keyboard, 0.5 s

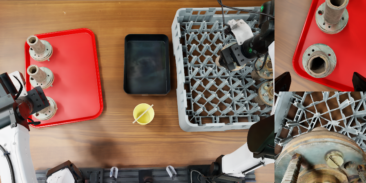R 322 698 342, -13 97 21, 89 2 46, 93. L -346 728 199, -22 88 43, 89 1 45, 76. Camera 909, 0 95 30, 100 0 0

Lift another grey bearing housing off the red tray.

R> d35 f3 w8 k3 q7 l6 x41 L> r1 w1
